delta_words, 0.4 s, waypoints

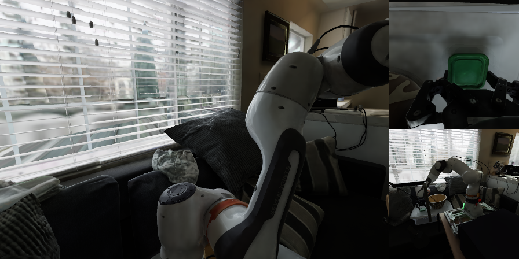R -20 527 314, 4 100 -3, -76 1 -65, 82. Camera 376, 0 20 98, 100 2 0

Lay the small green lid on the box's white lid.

R left 10 down 18 away 4 tipaway 2 ccw 1 tipleft 2 close 40
